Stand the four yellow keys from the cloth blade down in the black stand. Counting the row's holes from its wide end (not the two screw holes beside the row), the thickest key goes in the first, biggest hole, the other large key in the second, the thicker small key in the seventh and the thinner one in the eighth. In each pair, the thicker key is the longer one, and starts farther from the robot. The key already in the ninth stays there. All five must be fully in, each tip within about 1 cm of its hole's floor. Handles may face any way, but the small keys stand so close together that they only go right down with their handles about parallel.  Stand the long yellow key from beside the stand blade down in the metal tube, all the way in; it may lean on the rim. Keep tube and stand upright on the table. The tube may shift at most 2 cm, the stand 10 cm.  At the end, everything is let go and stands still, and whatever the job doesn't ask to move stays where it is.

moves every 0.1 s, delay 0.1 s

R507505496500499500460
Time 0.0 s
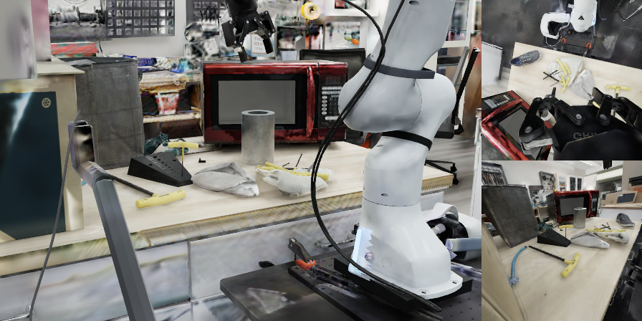C515 R513525586532595493428520434087e570456500

R514509493500497500460
R519515491499487499460
R522517490498478499460
R524521490498468498460
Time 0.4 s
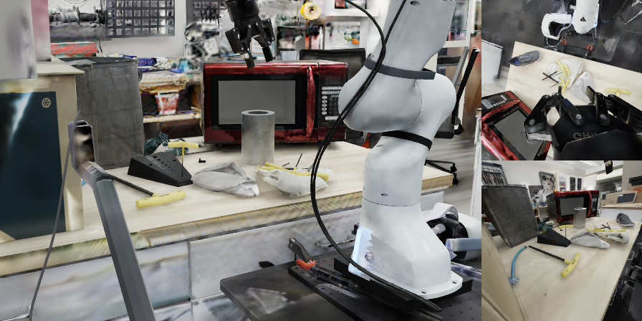C515 R515529584533594493432519429059e571456499

R524524490498461497468
R524528490498457497478
R523530489498455497487
R523532490497454497500
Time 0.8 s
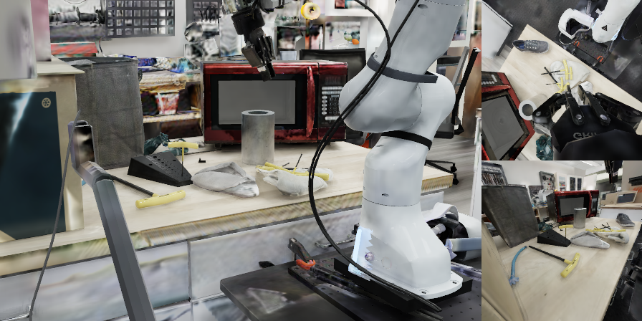C515 R520537582537593502462517409023e575456493

R522533490497454497500
R521535490497453497500
R520536491497453497500
R518538491497453497500
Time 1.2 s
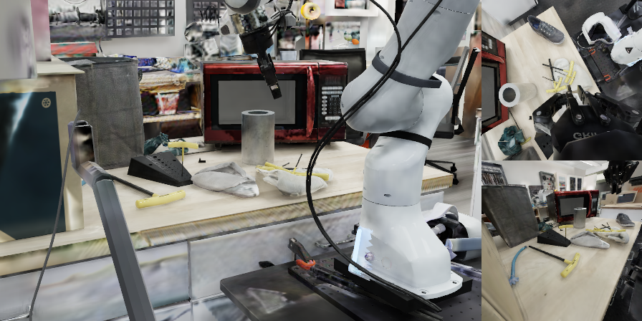C515 R525547580536592514507512401022e581457487

R517539491497453497500
R516540491497453498500
R515540492497453498500
R513540492496454498500
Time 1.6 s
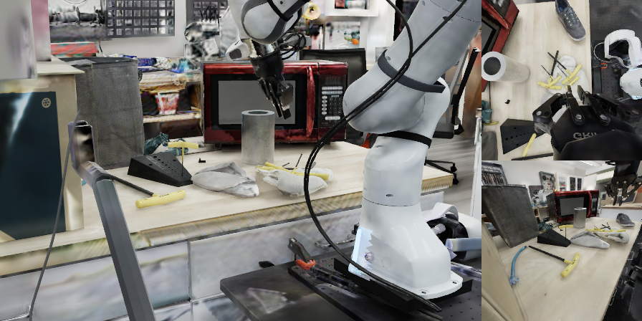C515 R529560579531592525551507414022e588458482

R511539492496455498500
R508533493497460498500
R505528495497465499500
R502519496498473500500
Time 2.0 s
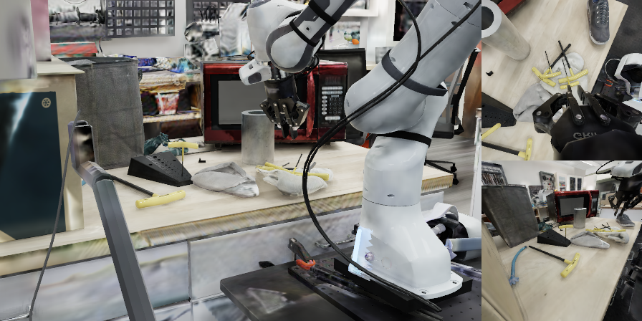C515 R533572578522592532582501442022e594460481

R500512497499479500500
R499505498500486501500
R498501499500491501500
R497498499500495501500
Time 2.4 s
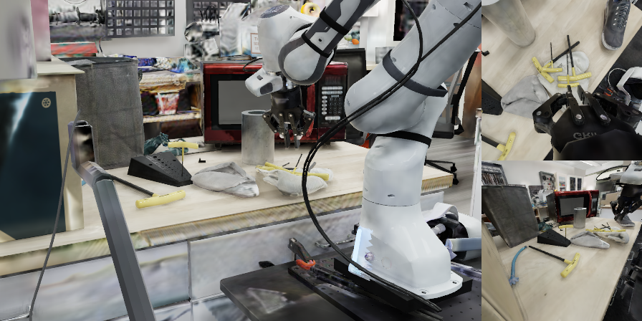C515 R534577577517593534591499458022e596460481

R497497499500497501500
R497497499500497501500
R498497500
R499498500
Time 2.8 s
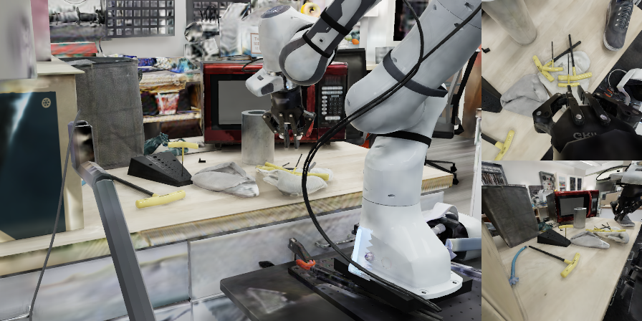C515 R534577577516593534592499461022e596461481

hold
hold
hold
hold
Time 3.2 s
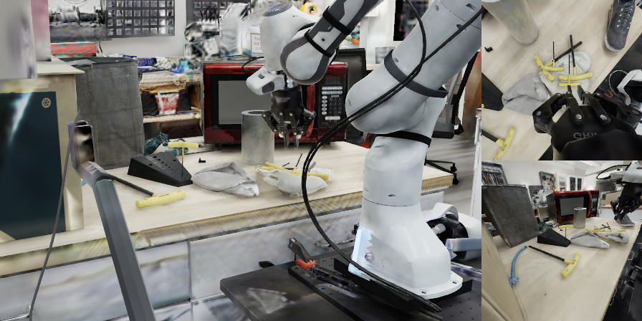C515 R534577577515593535593499462022e598461480

hold
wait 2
R501501504504500499500
R502503508508500497500
R504506511515501495500
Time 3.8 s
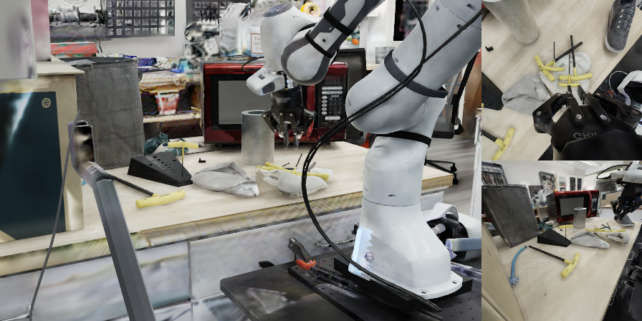C515 R533577577515592536593500464022e597461480

R507509514520502493500
R507513514523502492500
R507516514524503491500
R506518514525503491500
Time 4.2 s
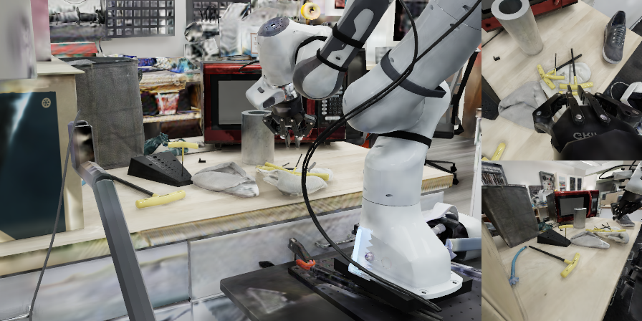C515 R535578581520581555594500466022e592460478

R504519515525503491500
R502521515524502492500e448488540
R503521516525502492500
R501521517523502493500
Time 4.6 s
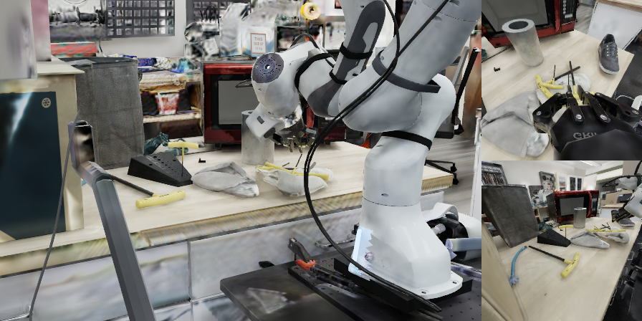C515 R538581585527562574594499466022e580458481

R497521517521502494500
R494522517514502497500
R493523516508502499500
R494521515504503501500
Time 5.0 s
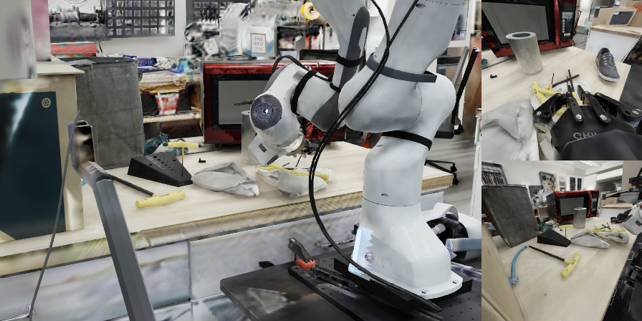C515 R540585588531544585594498467022e570456493

R495517513503503502500
R496514511502503502500
R496513510502502502500
R497512509502502502500
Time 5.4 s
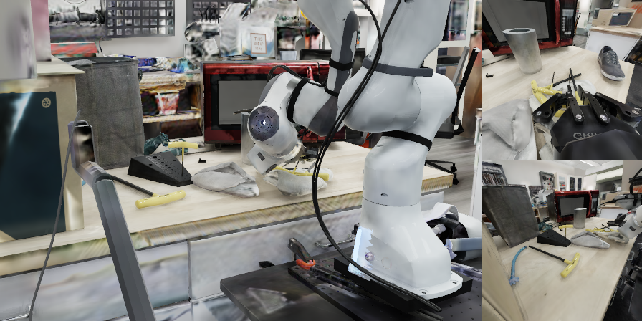C515 R540590590531543585594498466022e565456502

R498512509502502502500
R498510508502502502500
R498508507502502502500
R497506506502503502500
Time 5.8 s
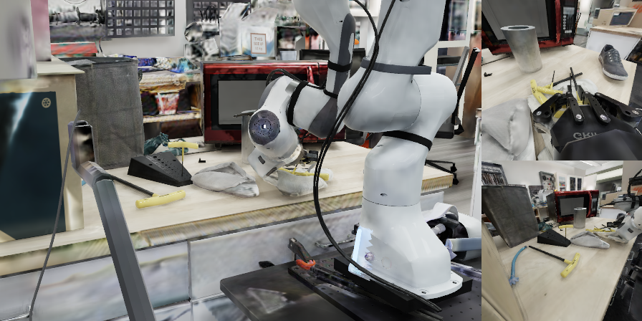C515 R540592591531542585594498467022e563457506

R497504506502503502500
R497504505502502502500
R498504505502502502500
R498504503
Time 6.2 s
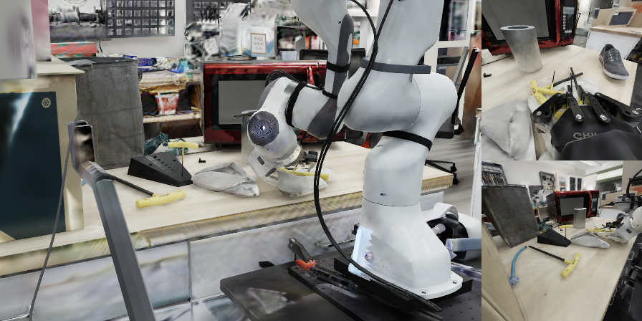C515 R540592592532542585594499466022e562457507

R498503502
R498502501
hold
hold
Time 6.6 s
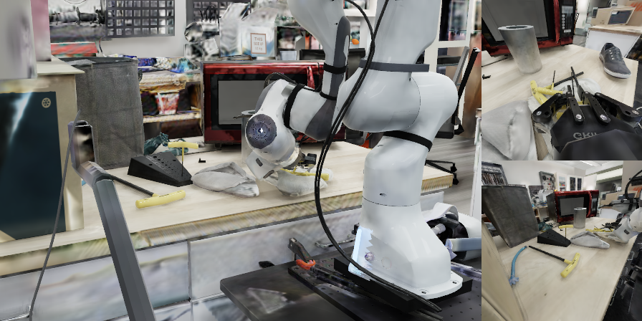C515 R540593593532542585593500464022e561458510

hold
R500498500
R501498499
R501498499
R501498499
R501498499
R501498499
R501498499
R501498499
R501498499
R501498499
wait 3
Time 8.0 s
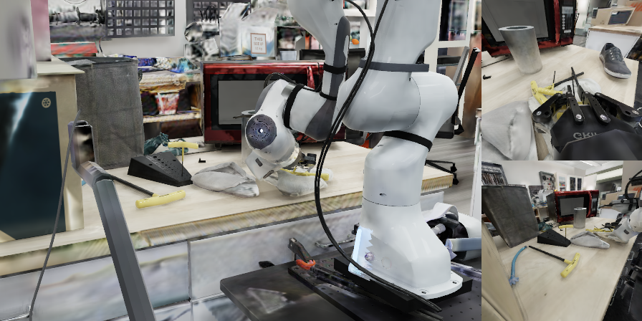C515 R540593593532541585594501465022e561458510

hold
hold
hold
hold
R499501500499500500478
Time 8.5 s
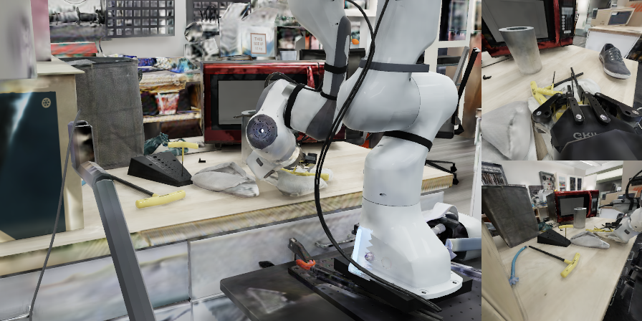C515 R540593593532541585594501465022e561458509

R499501500499500500478
R499501500499500500482
R499501500499500500492
hold
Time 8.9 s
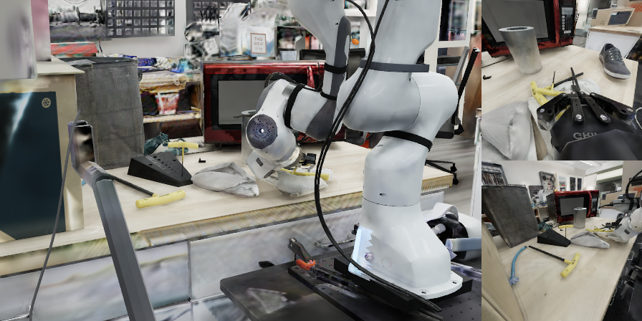C515 R540593593532541585594501465003e561458509

hold
hold
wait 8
R500492501
R500483501
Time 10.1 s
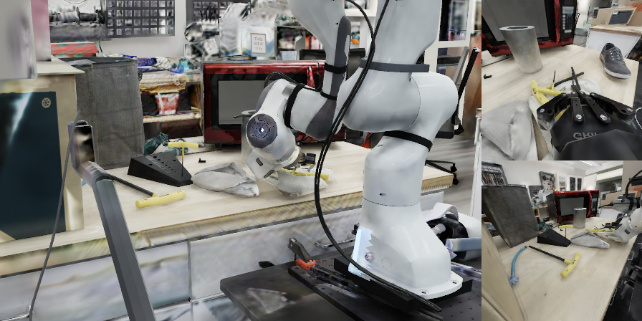C515 R539593593532542585594500465003e562457508

R496476505492500502497
R492470509485500504497
R482464520476499507497
R473459528470498509497
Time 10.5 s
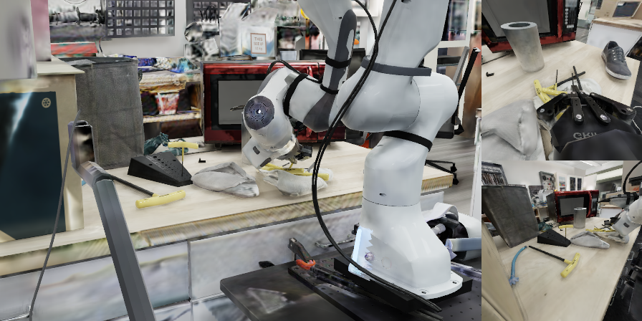C515 R537589594530552580594498466003e566456502

R461459533465497510497
R453463535462497510497
R447472531460496510497
R454485522467496508497e492500535
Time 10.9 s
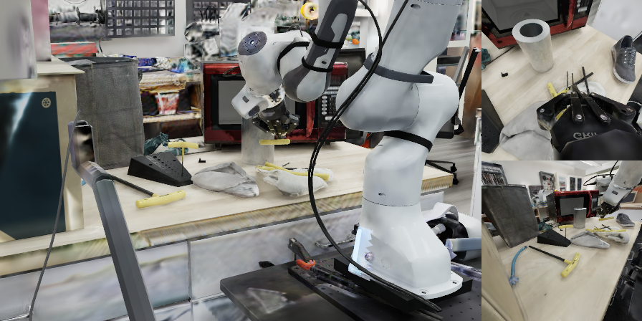C515 R527576602523577560594497467003e573456495

R445490520463495509497e482502548
R440495516460495508497
R435498513456495507497
R429501507455495507497
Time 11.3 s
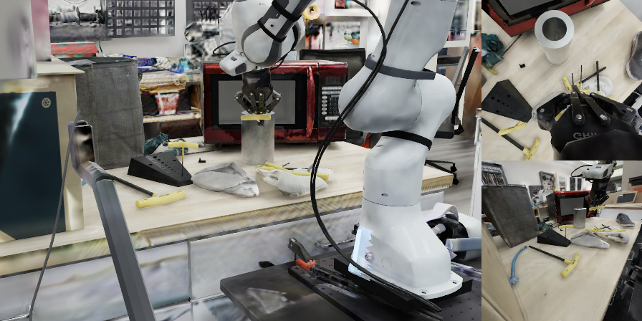C515 R513568608510595531596499472003e572456503

R426503503454495507497
R425507497453494507497
R425509492453494507497
R429515486453494508497
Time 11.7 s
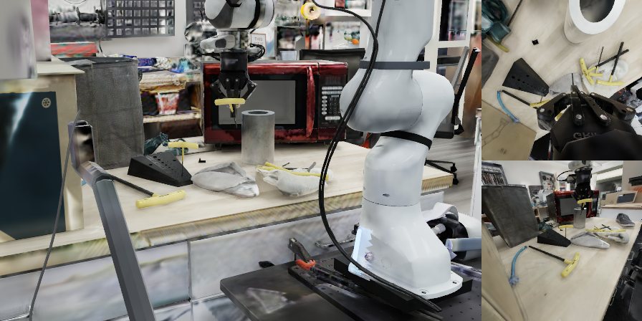C515 R494564607499599490597499477003e560461521

R433519482454495508497
R446525481459495507497
R456528481463495506497
R470527483471496505497
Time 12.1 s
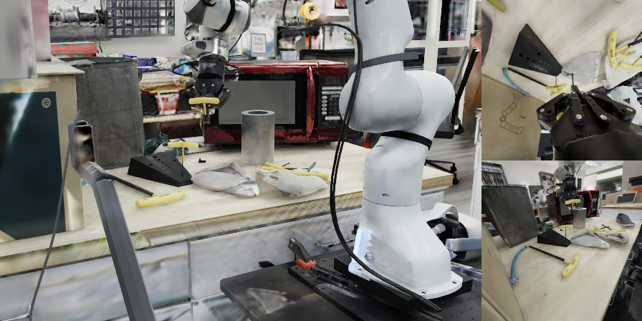C515 R476568602491587452598500482003e548473541

R480524485476497504497
R489514489484498502497
R494505491489498501497
R496499492492499500497
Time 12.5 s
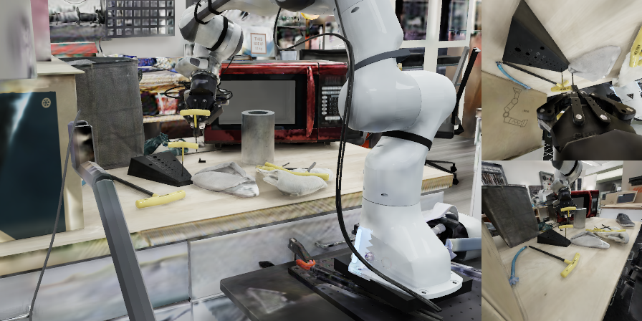C515 R471575599489577437599501484003e543484551

R497496492493499500497
R498497491493499500497
R499499491493499500497
R499502493494500499497
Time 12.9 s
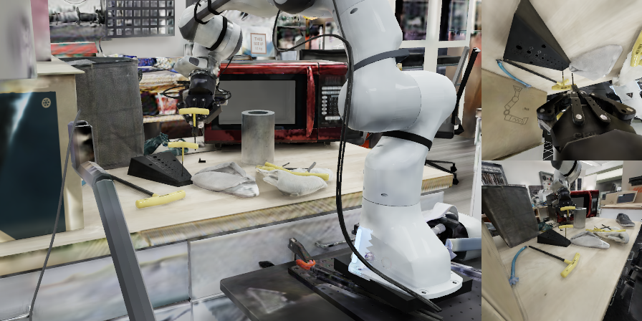C515 R470574599489575435599501485003e543485552

R499503496496500499497
R499503498
hold
hold
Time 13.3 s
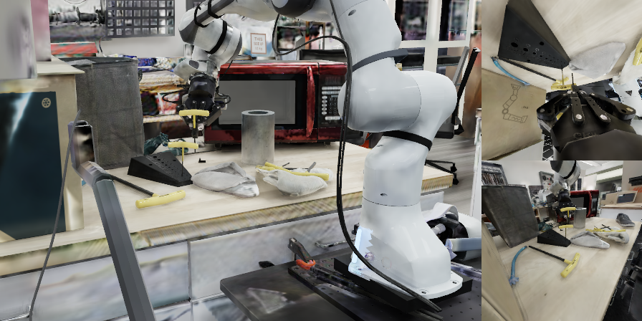C515 R470575597490572431599500486003e543487554

R500497499
R500497499
hold
hold
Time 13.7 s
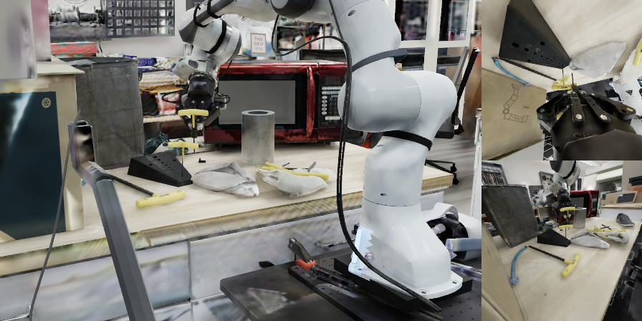C515 R470575598490572431599500485003e543487554

hold
hold
hold
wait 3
R502500499
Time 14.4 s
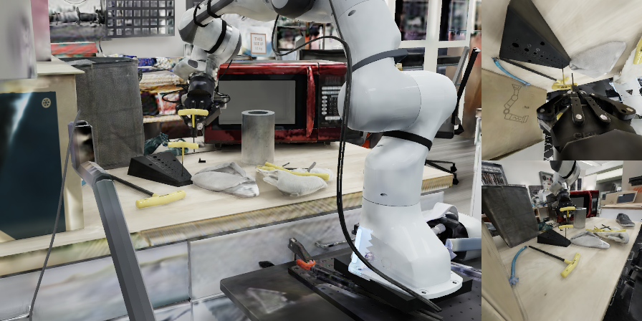C515 R470575598490572431599500485003e543487554

R502501499
R502501498
R502501499
hold
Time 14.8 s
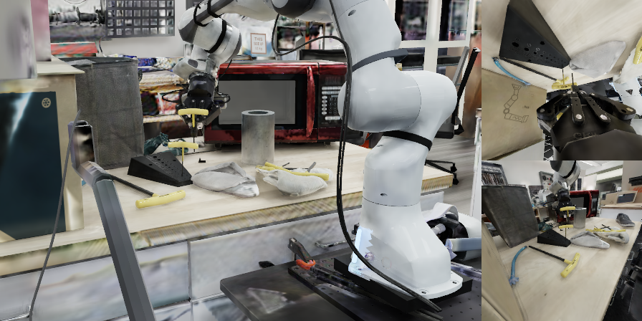C515 R470575597490572431599500485003e543487554

hold
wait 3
R495508500
R489514498501498500497
R481521496
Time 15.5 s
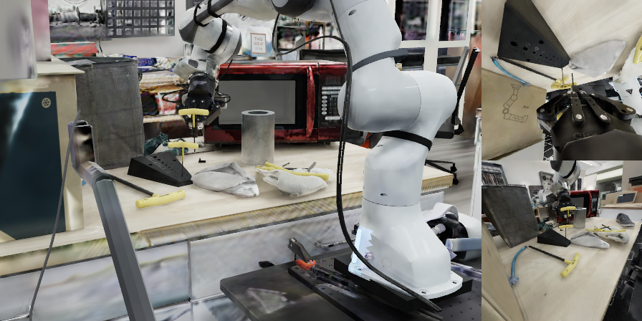C515 R470575597490572431599499485003e543487554

R475525496501497501497
R474527496500496501497
R479522500
R481519504
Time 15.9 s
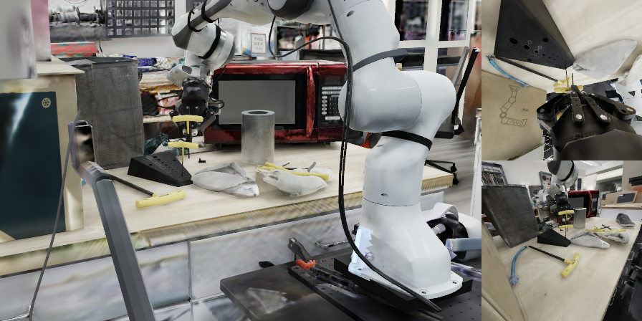C515 R466579593492572431599499488003e540489554

R483517507
R483516507502498501497
R483515506
R484515505
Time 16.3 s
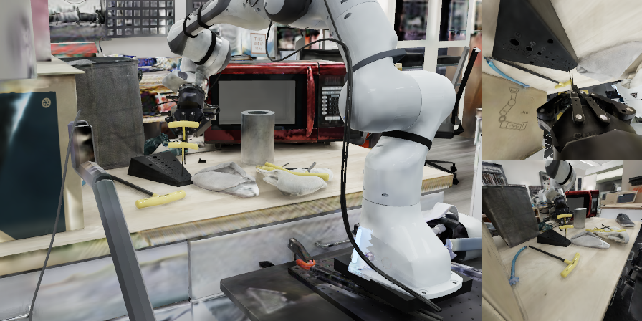C515 R463582593492571430599499489003e539491555

R485515505
R487516506501498501497
R488516506
R489514507
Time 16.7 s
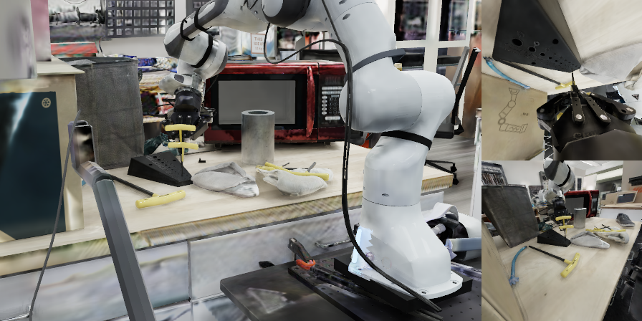C515 R461584592493571430599500489003e537492555

R490512507
R491509508
R491508508
R492507508
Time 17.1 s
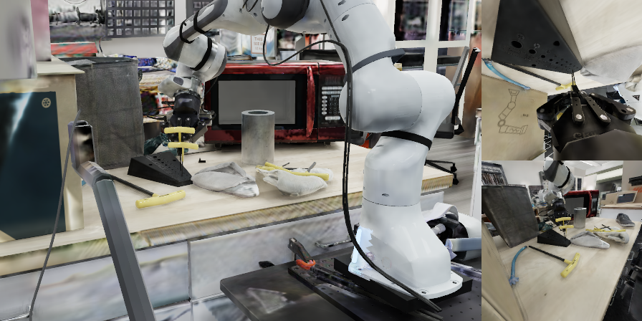C515 R461586592493571430599500490003e537493556

R492508507
R493508507
R495506506
R497503504
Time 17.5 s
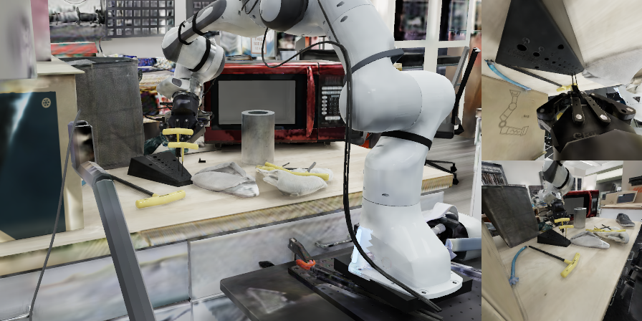C515 R459587593493572431600500490003e536495557

R499500502
R501498501
R501497499
R502498498
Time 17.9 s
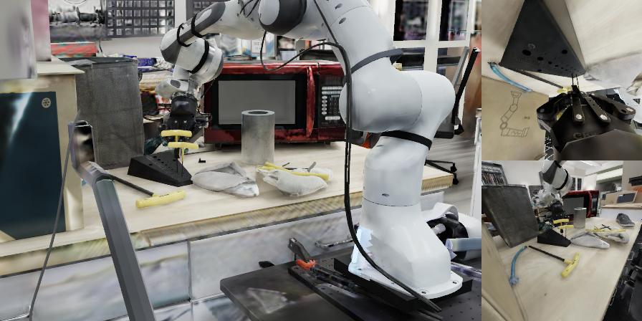C515 R458588594493572431600501491003e536497557

R502498498
R502498498
R502498498
R502498498
R502498498
R502498498
R502498498
R502499498
R502499498
R502499499
R502499499
R502499499
R502500499
R502502499
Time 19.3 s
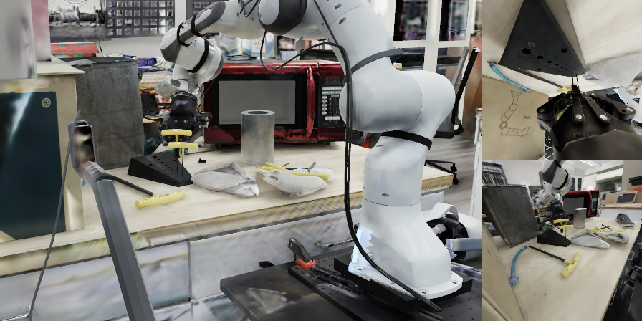C515 R458588594493572431600501491003e536497557

R502503499
R501504499
R501505500
R501505500
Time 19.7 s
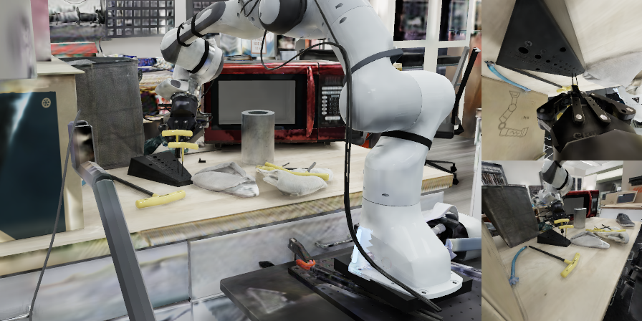C515 R459588593494572430600500491003e536496557

R501505500
R501505500
R501504501
R501504501
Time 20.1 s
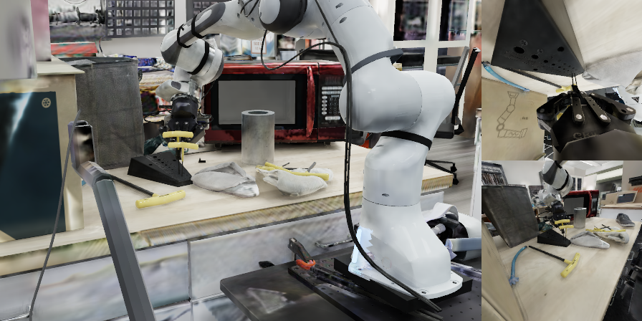C515 R460589592494571430600499491003e536496557

R501504501
R501505501
R500505502
R499505504
